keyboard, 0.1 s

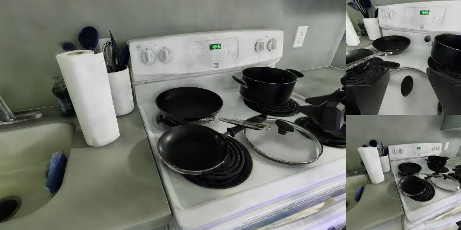R 367 250 446, -62 29 72, 76 0 65, 64. Camera 401, -1 53 85, 100 2 0

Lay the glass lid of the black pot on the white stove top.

esc
